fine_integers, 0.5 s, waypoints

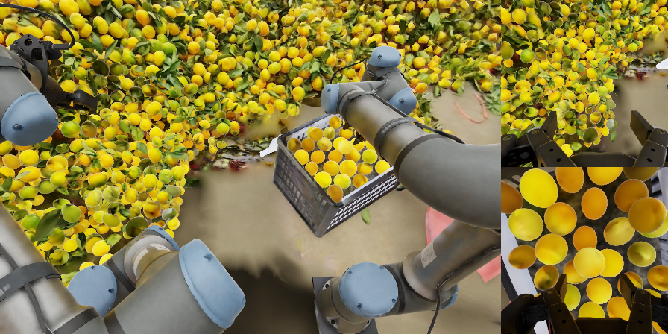R 511 -404 355, -1 0 -100, 96 28 -1, 66. L 378 377 601, 47 -2 -88, 0 -100 2, 87. Camera -154 -26 1125, 57 -3 -82, -2 -100 2
51094,-40391,35476,-18775,-25084,82,6630,37784,37722,60142,30276,76,7553,8745

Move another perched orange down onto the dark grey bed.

50382,-39731,30208,-18961,-25063,-6,6651,37784,37721,60145,30276,76,7554,8755
